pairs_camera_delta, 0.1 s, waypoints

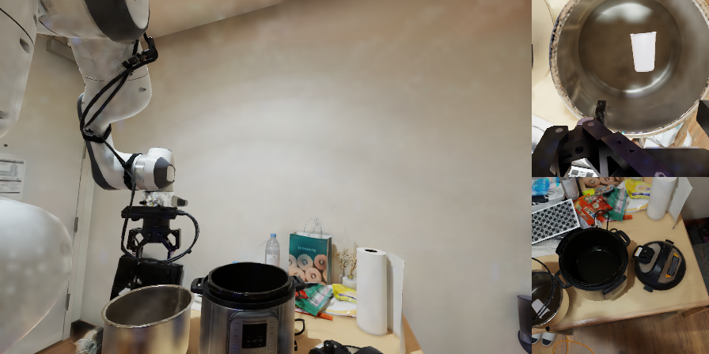R -341 263 649, -4 100 -7, -98 -5 -17, 83. Camera 487, 4 -100 8

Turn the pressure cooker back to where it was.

position x=+97 y=-41 z=-14 rotation rx=-0.5 ry=+0.1 rz=-0.4 grip=+1
